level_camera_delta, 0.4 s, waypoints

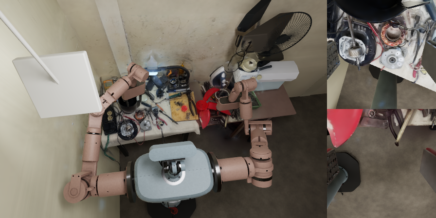R 391 1238 612, 2 100 3, 99 -3 11, 82. L -221 1135 644, -12 99 -7, 87 13 48, 82. Camera 1344, -2 89 46, 100 2 0

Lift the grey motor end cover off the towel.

R500500500500500500500 L617496406505527487500
